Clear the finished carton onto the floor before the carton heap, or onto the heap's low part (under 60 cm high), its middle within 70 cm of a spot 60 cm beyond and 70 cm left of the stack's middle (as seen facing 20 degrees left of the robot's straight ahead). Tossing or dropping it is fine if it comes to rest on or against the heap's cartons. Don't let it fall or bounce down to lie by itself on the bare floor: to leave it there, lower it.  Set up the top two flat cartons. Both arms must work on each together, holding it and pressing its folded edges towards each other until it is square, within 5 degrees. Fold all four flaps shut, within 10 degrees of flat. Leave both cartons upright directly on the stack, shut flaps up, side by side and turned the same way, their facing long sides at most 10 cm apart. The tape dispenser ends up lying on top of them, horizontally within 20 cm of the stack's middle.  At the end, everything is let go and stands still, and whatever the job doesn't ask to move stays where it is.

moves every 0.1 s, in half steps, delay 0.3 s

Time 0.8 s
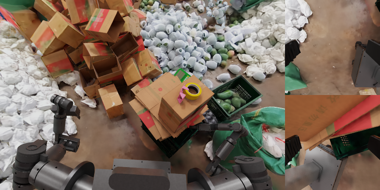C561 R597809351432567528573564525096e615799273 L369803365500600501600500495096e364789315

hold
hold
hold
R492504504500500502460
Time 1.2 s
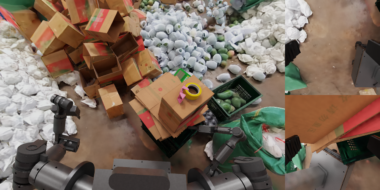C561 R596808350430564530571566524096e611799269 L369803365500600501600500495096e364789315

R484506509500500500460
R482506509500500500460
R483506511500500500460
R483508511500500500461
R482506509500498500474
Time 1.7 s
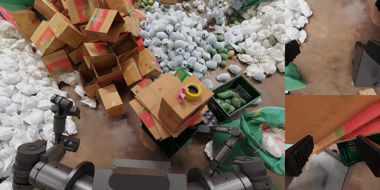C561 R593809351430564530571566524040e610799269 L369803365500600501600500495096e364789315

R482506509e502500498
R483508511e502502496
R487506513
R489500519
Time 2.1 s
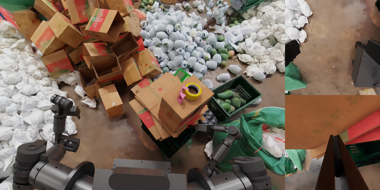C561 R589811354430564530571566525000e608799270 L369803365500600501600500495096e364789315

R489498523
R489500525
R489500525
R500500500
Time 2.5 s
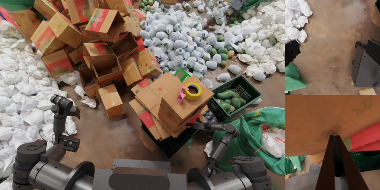C561 R587811358430564530571566525000e608799271 L369803365500600501600500495096e364789315

R500500500
R495508514
R496500504
hold
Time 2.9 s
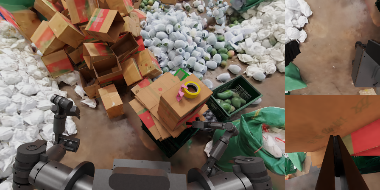C561 R586812359430564530571566524000e608798273 L369803365500600501600500495096e364789315

hold
R498500504
R496498508
R495498512
R493498516
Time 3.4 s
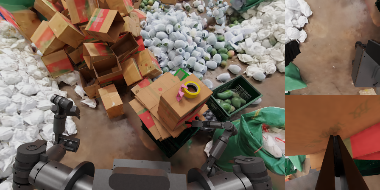C561 R586812361430564530571566524000e607798274 L369803365500600501600500495096e364789315

R491498521
R489498525
R491498521
R491498521
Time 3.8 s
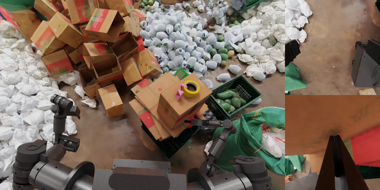C561 R584811365429564530571566525000e607797276 L369803365500600501600500495096e364789315

R491500525
R500500500
R500500500
R500506504
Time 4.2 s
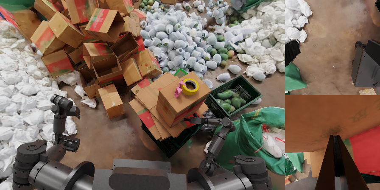C561 R583811368430564530571566524000e606797279 L369803365500600501600500495096e364789315

R502500496
hold
hold
hold
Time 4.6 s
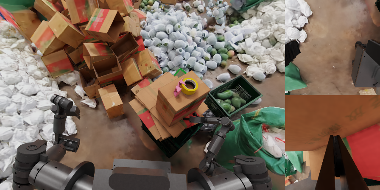C561 R583811367430564530571566524000e606797279 L369803365500600501600500495096e364789315

R512500503
R523500509
R525500513
R514500507
R513500509
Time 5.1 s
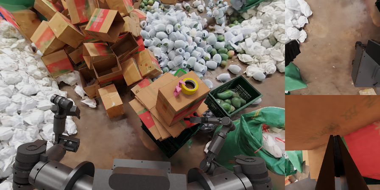C561 R585812368430564530571566524000e608797280 L369803365500600501600500495096e364789315

R517500513
R509498516
R497498516
R493498516
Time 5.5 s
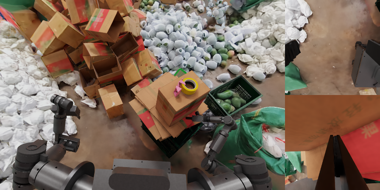C561 R589812371430564530571566524000e610796283 L369803365500600501600500495096e364789315

R491496519
R491496519
R491496519
R491496521
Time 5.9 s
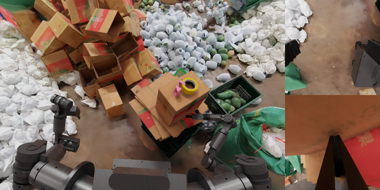C561 R588811374430564530571566525000e610795286 L369803365500600501600500495096e364789315

R491498521
R491498519
R491496519
R491498521
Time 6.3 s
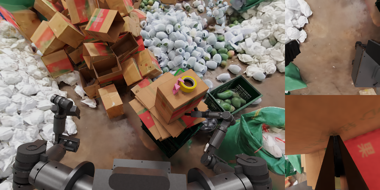C561 R586810379429564530571566525000e609794290 L369803365500600501600500495096e364789315

R491498521
R491498519
R491498519
R491498519
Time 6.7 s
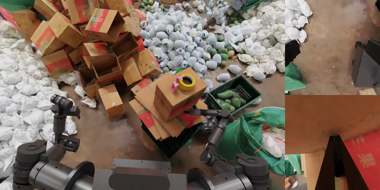C561 R584810383429564530571566525000e609792293 L369803365500600501600500495096e364789315

R491500519
R491500521
R500500500
R500500500
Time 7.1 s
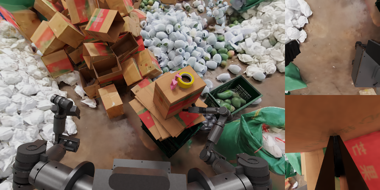C561 R583810387429564530571566524000e608791295 L369803365500600501600500495096e364789315

R498506506
hold
hold
hold
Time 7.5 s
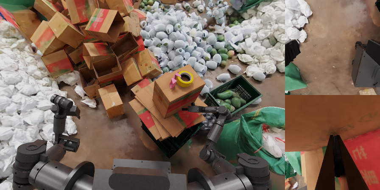C561 R582810388429564530571566524000e608791296 L369803365500600501600500495096e364789315

R510496497498504500500
R522492493496508500500
R524492491494510500500
R524492491494510502500
R524490493496510502500
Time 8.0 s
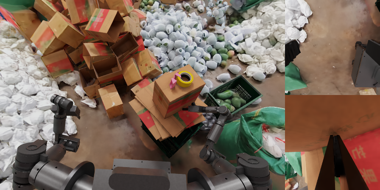C561 R584809387430565531571567522000e608791296 L369803365500600501600500495096e364789315

R526490493494510500500
R522492491494510500500
R538478500490520503500
R558466505484530503500
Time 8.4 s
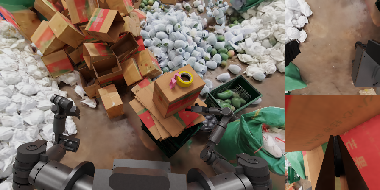C561 R590807385433566534572568512000e609791296 L369803365500600501600500495096e364789315

R563460509484532503500
R561458511484532503500
R534476508492518500500
R506494504
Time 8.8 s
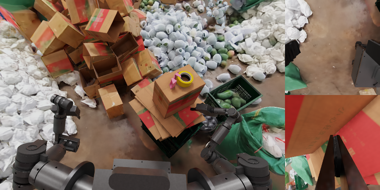C561 R602799386439569540571570488000e611790298 L369803365500600501600500495096e364789315

hold
hold
R511508515496508502500e496496508
R537528556490524505500e490482529
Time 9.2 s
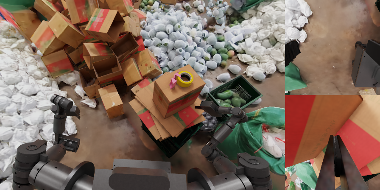C561 R605797386441569541570569483000e611788302 L369803365500600501600500495096e364789315

R559548593484536507500e481466549
R562564603480540507500e477456561
R549570591480538505500e477452559
R528558567482526503500e481458549
R510534538488514501500e490472533
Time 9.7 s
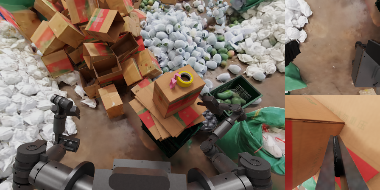C561 R617809404450573547560568458000e608783309 L369803365500600501600500495096e364789315

R501510514496506500500e495490512
hold
hold
hold
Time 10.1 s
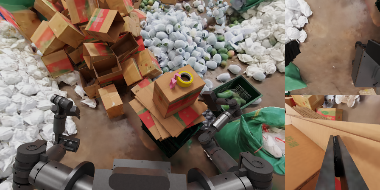C561 R621817414456577547553564445000e605776317 L369803365500600501600500495096e364789315

hold
R500502502
R500504502
R500504500
R500504500
R500504500
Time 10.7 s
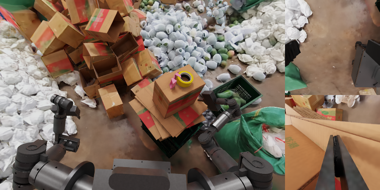C561 R621817414456577547553564445000e605776317 L369803365500600501600500495096e364789315

R500504500
R500506500
R500504500
R500504500
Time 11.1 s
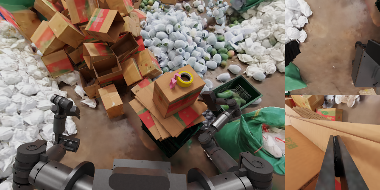C561 R621818414456577547553564444000e605776317 L369803365500600501600500495096e364789315

R500506500
R500504500
R500502500
R500504500
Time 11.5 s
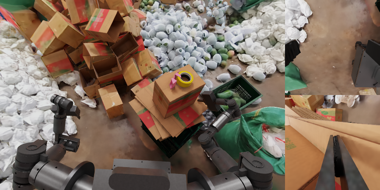C561 R621819414456577547553564444000e605777317 L369803365500600501600500495096e364789315

R500506500
R500500500
R500500500
R500500500
R500498500
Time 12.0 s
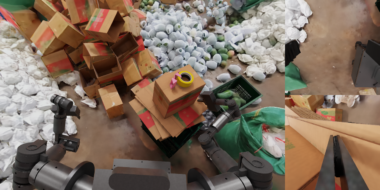C561 R621819414456577547553564445000e605777316 L369803365500600501600500495096e364789315

R500496500
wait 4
R508496506
R519492511
R525496513
R525500513
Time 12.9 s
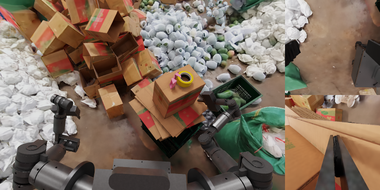C561 R621819414456577547553564445000e606776317 L369803365500600501600500495096e364789315

R521500509
R521498511
R523500515
R515500509
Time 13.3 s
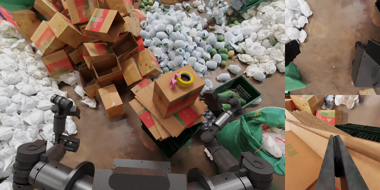C561 R626818416456577546553564444000e610775320 L369803365500600501600500495096e364789315

R497500512
R485502521
R487500517
R487500515
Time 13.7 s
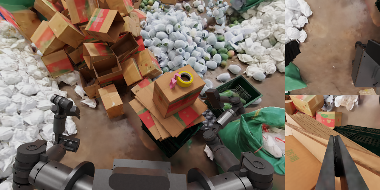C561 R628819419456577547553564445000e612773322 L369803365500600501600500495096e364789315

R485502519
R487500517
R487500517
R483502519
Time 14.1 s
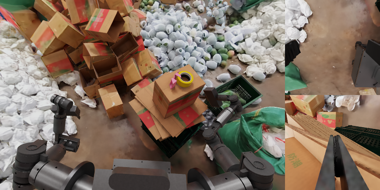C561 R625819423456577547553564445000e612772323 L369803365500600501600500495096e364789315

R485502515
R487500517
R483500521
R485502517
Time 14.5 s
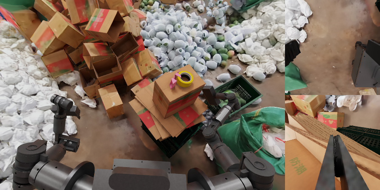C561 R622819427456577547553564445000e611770325 L369803365500600501600500495096e364789315

R487502515
R485500519
R487500517
R491510511
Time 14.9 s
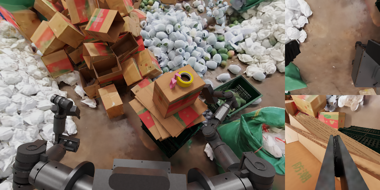C561 R619820431456577547553564444000e611768327 L369803365500600501600500495096e364789315

R492522508
R494514504
R496502498
R488500493
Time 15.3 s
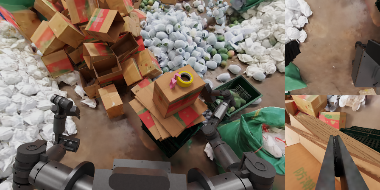C561 R616822434456577547553564445000e611767328 L369803365500600501600500495096e364789315

R477500489
R479502491
R479502489
R475500487
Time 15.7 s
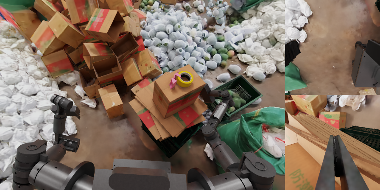C561 R614822433456577547553564445000e609768327 L369803365500600501600500495096e364789315

R477500489
R477502489
R475502489
R477500489
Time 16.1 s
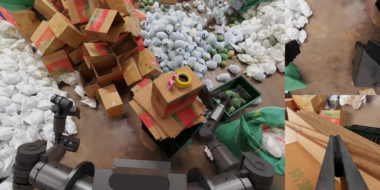C561 R610822431456577547553564445000e605769324 L369803365500600501600500495096e364789315

R477500489
R475502487
R479502489
R477500489
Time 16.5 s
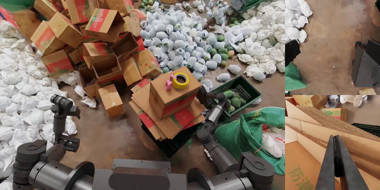C561 R606822429456577547553564445000e601771322 L369803365500600501600500495096e364789315

R475500487
R479502489
R477502489
R473500487
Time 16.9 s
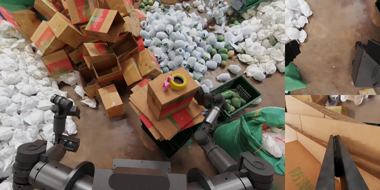C561 R601822426456577547553564445000e597772319 L369803365500600501600500495096e364789315

R477500489
R479502489
R475502489
R477500489
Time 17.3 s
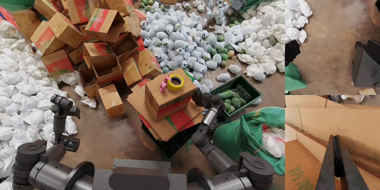C561 R596822424456577547553564445000e593773317 L369803365500600501600500495096e364789315

R479500489
R475502487
R479500489
R479500489
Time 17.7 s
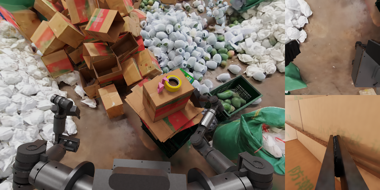C561 R592822422456577547553564445000e589773314 L369803365500600501600500495096e364789315

R475502487
R477502489
R492498496
R502496502
